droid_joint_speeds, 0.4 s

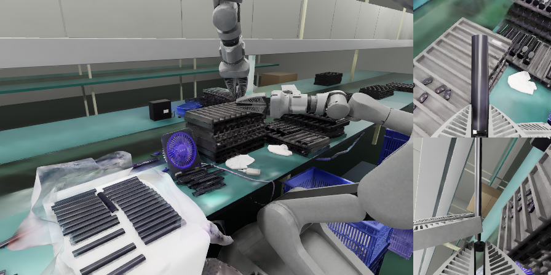R joints -101 -8 -20 -122 69 -17 -11, 547 77 267, 83 55 -6, 20 -39 -90, 11. L joints -38 50 127 -105 -97 39 -15, 570 60 293, 28 -50 -82, -84 -55 5, 19. Camera -94 782 490, 71 -60 -36, -64 -77 0

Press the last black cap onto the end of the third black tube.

[0.01, -0.01, 0.04, -0.01, 0.04, -0.03, -0.01, 0.95, 0.00, 0.00, 0.00, 0.00, 0.00, 0.00, 0.00, 0.89]
